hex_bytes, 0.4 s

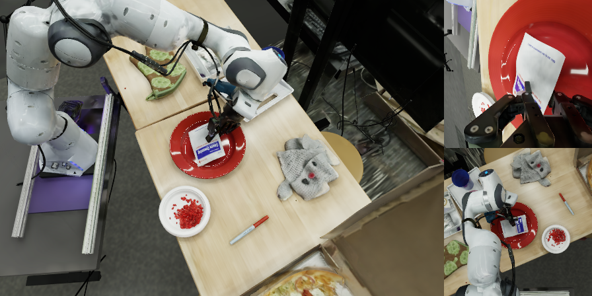R -39 872 480, -58 75 -32, 65 66 38, 25. Camera 915, -1 89 45, 100 1 0

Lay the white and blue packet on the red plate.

8067F87F880080B807B65
